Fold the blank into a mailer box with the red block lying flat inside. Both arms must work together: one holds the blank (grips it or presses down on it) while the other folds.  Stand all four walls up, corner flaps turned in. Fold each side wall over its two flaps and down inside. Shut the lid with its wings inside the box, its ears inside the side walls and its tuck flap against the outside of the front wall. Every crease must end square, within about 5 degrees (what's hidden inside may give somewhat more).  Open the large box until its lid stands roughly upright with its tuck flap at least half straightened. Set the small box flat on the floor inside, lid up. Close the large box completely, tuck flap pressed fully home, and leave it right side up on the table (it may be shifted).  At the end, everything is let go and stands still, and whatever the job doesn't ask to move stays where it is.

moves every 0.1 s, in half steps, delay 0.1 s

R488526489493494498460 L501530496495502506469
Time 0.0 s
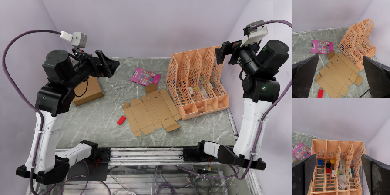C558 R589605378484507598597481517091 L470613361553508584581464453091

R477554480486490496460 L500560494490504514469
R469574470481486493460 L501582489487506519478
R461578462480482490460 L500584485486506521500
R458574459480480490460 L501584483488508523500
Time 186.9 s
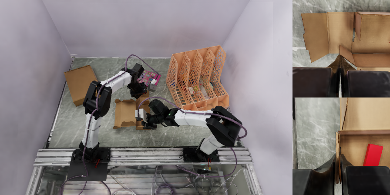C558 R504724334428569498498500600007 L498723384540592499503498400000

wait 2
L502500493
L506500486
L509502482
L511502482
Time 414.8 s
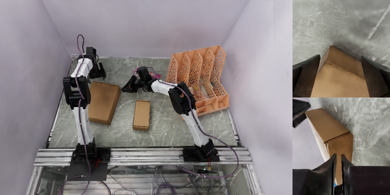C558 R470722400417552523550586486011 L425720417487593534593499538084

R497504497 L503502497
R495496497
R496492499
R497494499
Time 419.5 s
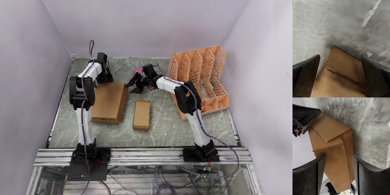C558 R480719400422559521555581480054 L435726411480593530591506542085

R477470488510494520500 L526484511507490489500
R475482489511494528500 L526482515507490489500
R474492489511494534500 L524482517508490491500
R472494490512494538500 L522482518508490491500
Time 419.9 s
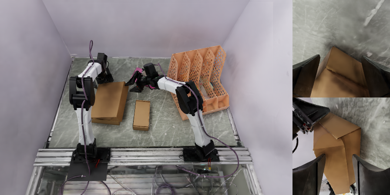C558 R480715400418552523550585483055 L435727411480594529589505546085

R470490493513494540500 L521482521508490493500
R468490493513496540500 L520480523508490493500
R469496495513496540500 L518482524508490493500
R473514494510496537500 L518482524508490493500
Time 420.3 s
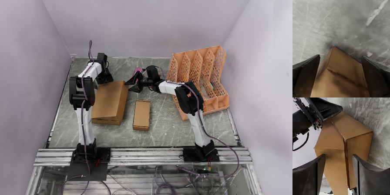C558 R478711401410535525533594490055 L436726410479594528586504551085

R479534492506498532500 L515486522507492496500
R482552491500498527500 L512490519505496496500
R486558490496500520500 L510490520506498498500
R487560492495500518500 L510492520
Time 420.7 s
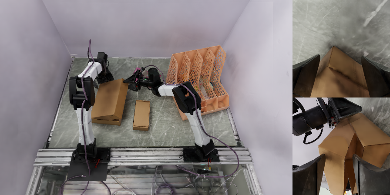C558 R475706401404514526515599499056 L436725411479594528584503554085

R491562490492502509500 L510492520
R493564490490502501500 L510496518
R493566490486502496500 L506502513
R493570490485502492500 L504508507
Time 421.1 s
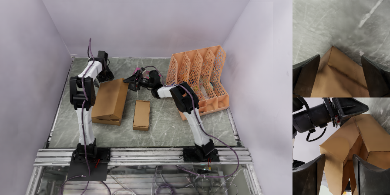C558 R474704402403504526505600503056 L438723413479593530584501555085

R493576490484502490500 L499510504
R493578490484502490500 L499510504
R494576489484502490500 L499510503
R494572489484500488500 L499508503
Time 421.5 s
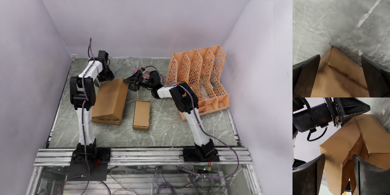C558 R474705402403503526504600504057 L438723413479593530584501555085

R494566489484500488500 L501508502
R493564490484500488500 L503508503
R493564490484500488500 L503508503
R493558492484500488480 L503508503
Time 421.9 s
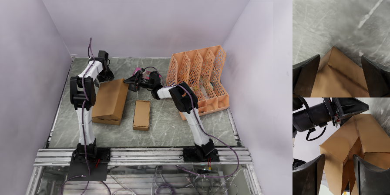C558 R475705401403502526503600503057 L437723413478593530584502555085

R495550491484498490480 L503508503
R495546491486498490486 L503508503
R494542494486498490500 L505506503500502494500
R496534495487496492500 L503506503500502494500
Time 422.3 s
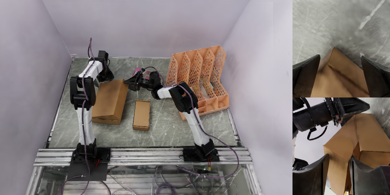C558 R475705401403502526502600503040 L437723413477593530584503555085

R496526495487496493500 L504504505500502494500
R497518497487496493500 L500502506500502494500
R497512499488494495500 L498500507500502494500
R498512501490496495500 L498500507500502494500
